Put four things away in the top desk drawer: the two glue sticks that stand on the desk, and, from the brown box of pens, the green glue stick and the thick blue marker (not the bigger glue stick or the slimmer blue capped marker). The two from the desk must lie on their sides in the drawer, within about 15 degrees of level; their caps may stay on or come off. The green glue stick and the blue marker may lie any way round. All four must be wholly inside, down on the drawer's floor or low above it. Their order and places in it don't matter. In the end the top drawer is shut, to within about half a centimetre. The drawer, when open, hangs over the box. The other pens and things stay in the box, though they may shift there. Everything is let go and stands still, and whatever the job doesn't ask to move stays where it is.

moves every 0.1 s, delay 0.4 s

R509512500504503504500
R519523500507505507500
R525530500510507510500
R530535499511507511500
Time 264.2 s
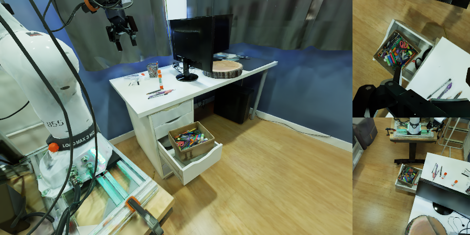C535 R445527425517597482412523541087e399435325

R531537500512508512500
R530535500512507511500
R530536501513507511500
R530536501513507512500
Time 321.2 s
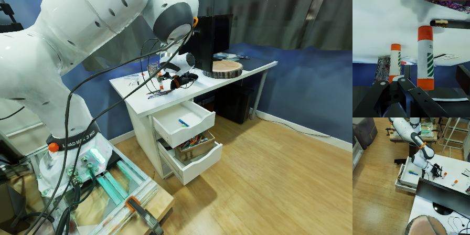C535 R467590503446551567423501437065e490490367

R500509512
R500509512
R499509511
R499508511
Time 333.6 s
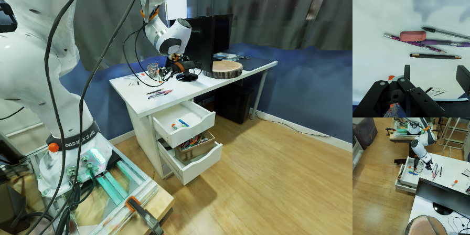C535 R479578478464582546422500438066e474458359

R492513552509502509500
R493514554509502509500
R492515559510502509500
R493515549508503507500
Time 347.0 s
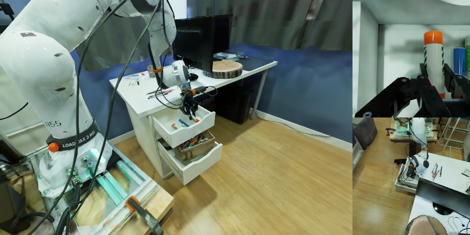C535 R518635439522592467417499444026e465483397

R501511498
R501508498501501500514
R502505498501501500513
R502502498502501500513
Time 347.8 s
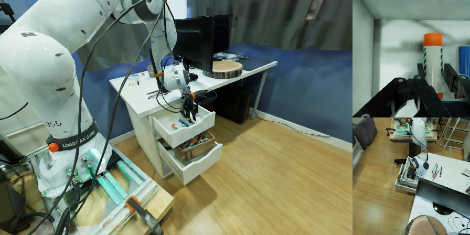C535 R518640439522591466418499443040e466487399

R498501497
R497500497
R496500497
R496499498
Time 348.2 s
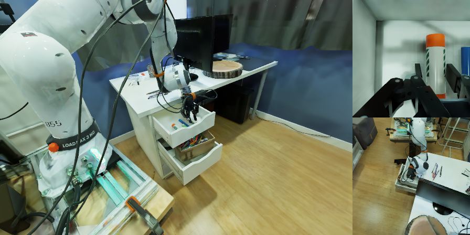C535 R519640439522592467417500444039e466488399

R497498498
R499498499
R499497499
R500497500
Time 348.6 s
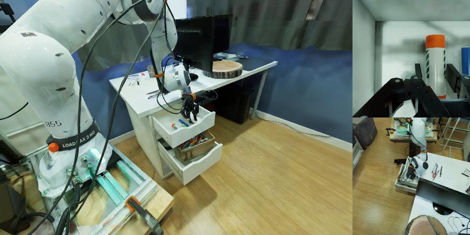C535 R518640438522592467417500445039e466488399

R500497500
R500497500
R500498499
hold
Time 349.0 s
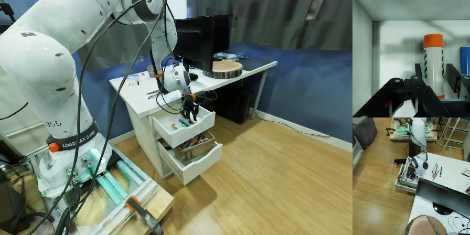C535 R518640438521592467416500445039e466487399

hold
hold
hold
hold
R501476499503499503500
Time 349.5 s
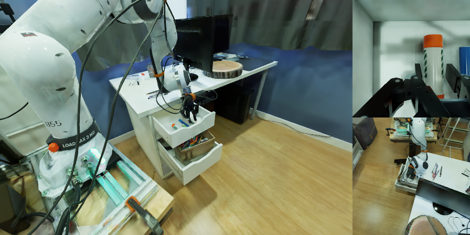C535 R518640438521592467416500445039e466486398

R502452498507499505500
R502431494511498508500
R501418489513498510500
R500432474513498510500
R499452462513498509500
R497471454512498509500
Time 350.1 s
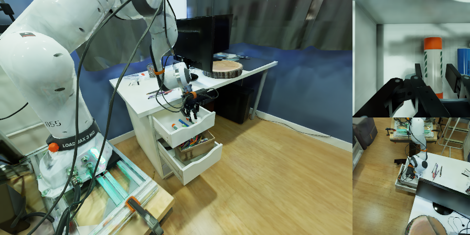C535 R519632439519594472416500445039e467480393

R494487465509498507500
R495495467508498506500
R496498468508497506500
R499499464509497507500
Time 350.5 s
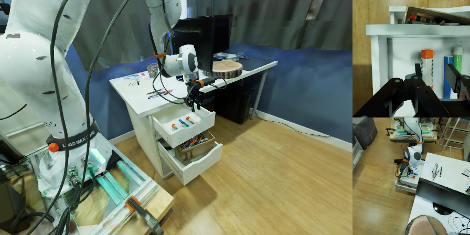C535 R523614430510598484417500445039e468465379

R501499470508498505500
R503500467509498505500
R503502467509498506500
R503504463511497507500
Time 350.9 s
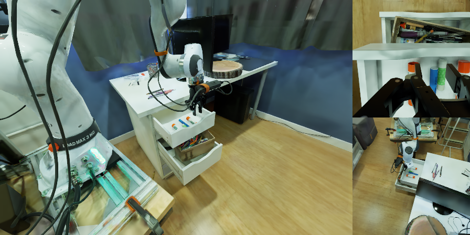C535 R522614418504600492417499444039e471460368

R503503472509498505500
R501516484509498505500
R498531497509498505500
R496544506511498506500
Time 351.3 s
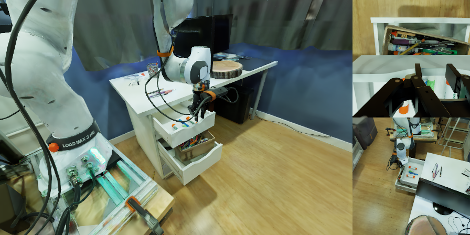C535 R524614406498600500417498444039e475459358

R498540510509498505500
R498542517509498505500
R498543525508499504500
R500535525507499503500
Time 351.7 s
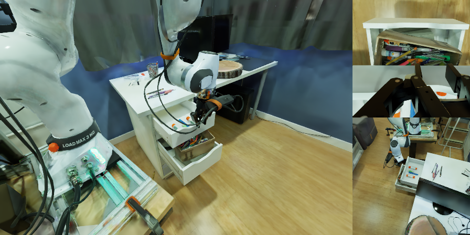C535 R523619398493600507418498443039e479461350

R499525527505499502500
R499516526504499501500
R499509526503499500500
R498506525
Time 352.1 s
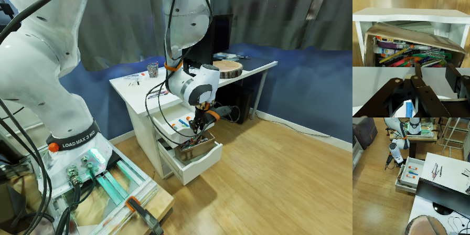C535 R520629400488598513418498442039e485469347

R496506526503499501500
R493507528503500502500
R488508536505501503500
R482509544507501505500
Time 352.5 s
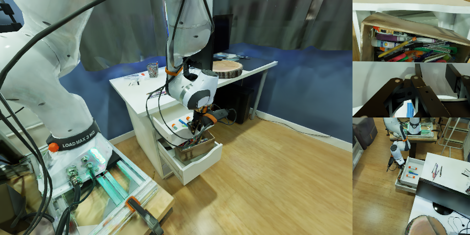C535 R518632405487598516419499441039e488473348

R475510554510501506500
R471510560512501508500
R472511559512501508500
R473511558513501508500
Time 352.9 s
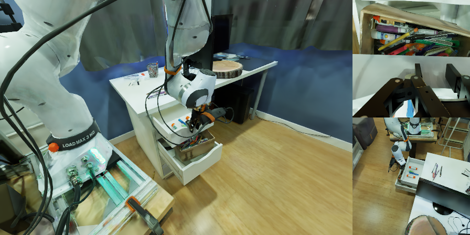C535 R515632409486597518419499441039e488474349

R473511557513501508500
R475510555513501508500
R475510556513500508500
R474510557513500508500
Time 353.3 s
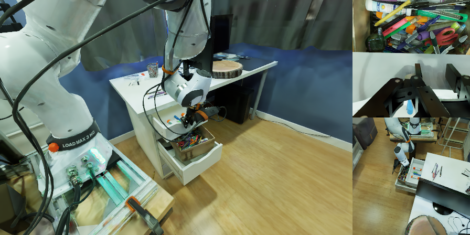C535 R507632422479594526419498441039e490479349

R475509555513500508500
R475509554512500507500
R476508553511500506500
R484507542509500504500
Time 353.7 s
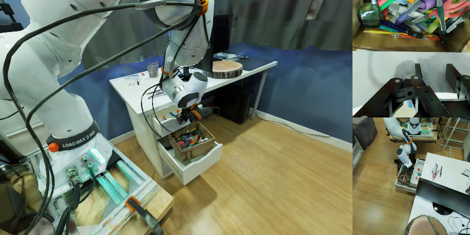C535 R499634434473590534419498441039e493485348

R486506539507500503500
R488506536506500503500
R491506530505500502500
R492506530504500501500
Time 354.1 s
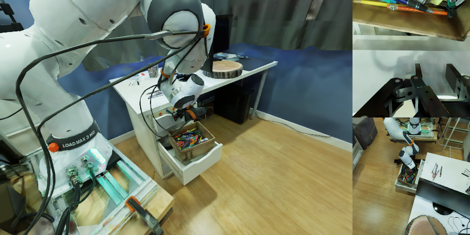C535 R492634444468585541419498441039e496492348

R491506530
R491506531
R491506530
R492506529
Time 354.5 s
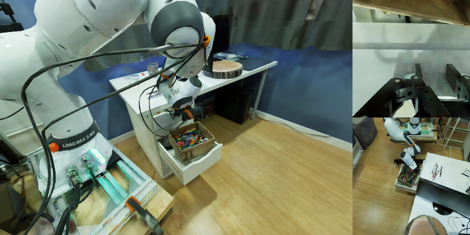C535 R489635449466583544419498442039e496496349

R494506525
R495506524
R495506523
R495506523
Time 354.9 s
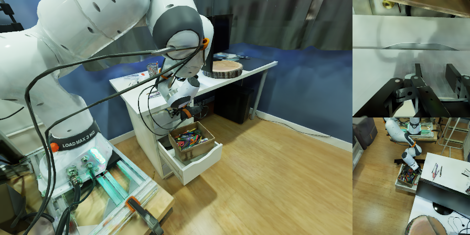C535 R486635453466583545419499441039e496497351

R495506523
R496506522
R496505520
R496505520
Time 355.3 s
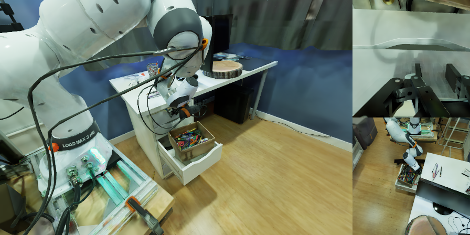C535 R485635455466583545420500440039e496497353

R496505520
R496505520
R496505520
R496505520
R496505520
R505492506498502499540
R515479491495502497540
R524466477492502495540
R530455462490501494536
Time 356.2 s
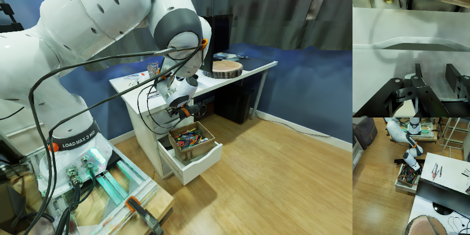C535 R485635455466583545420500440039e496497353

R531450451488500494526
R530448445487500494517
R518461458489500496508
R507476474492500498500
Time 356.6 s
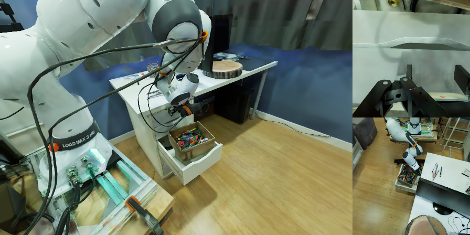C535 R491629452470585544419502442070e494490351

R497488488495500500500
R494496498497501501500
R495498501497501502500
R498498502
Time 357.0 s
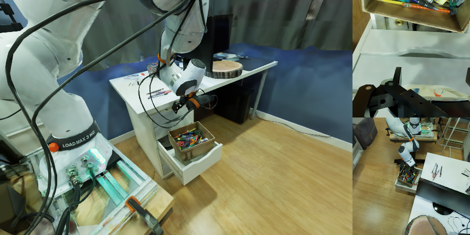C535 R500617439476590536419502441087e489476347

R500498502
R502498502
R503499502
R503500502
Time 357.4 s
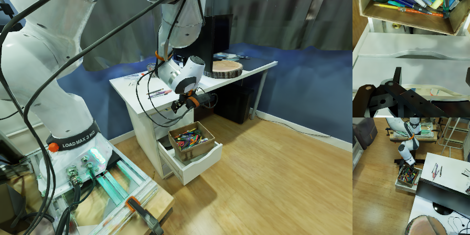C535 R498617438475591535419500441087e488472346

R502500502
R501501501
hold
hold
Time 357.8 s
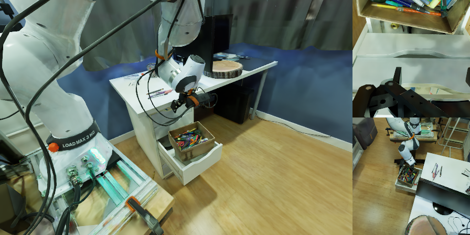C535 R498616438475591534419499442087e487472346

R501502499
R501502499
R501502499
hold
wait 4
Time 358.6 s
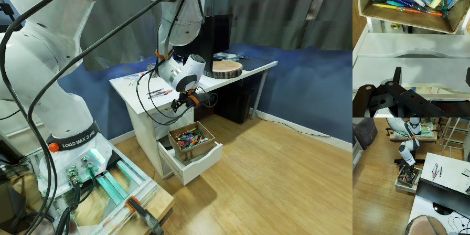C535 R499616438475591533419499442087e487472347

hold
hold
hold
hold
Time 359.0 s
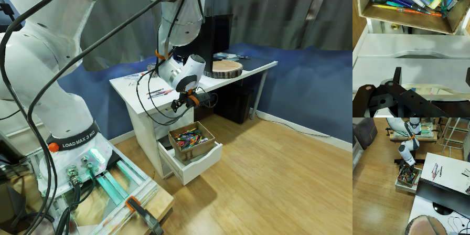C535 R499616438475591533419499442087e487472347

hold
hold
hold
hold
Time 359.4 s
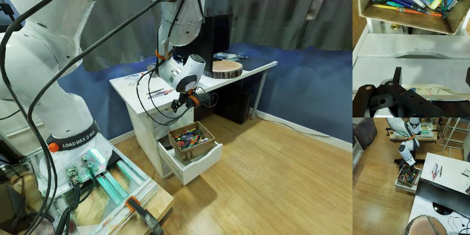C535 R499616438475591533419499442087e487472347

hold
hold
hold
hold
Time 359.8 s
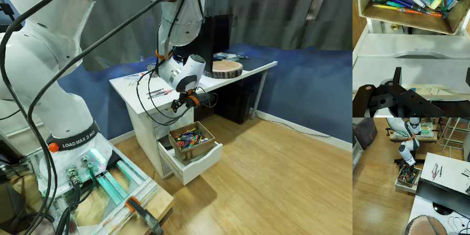C535 R499616438475591533419499441087e487472347

done
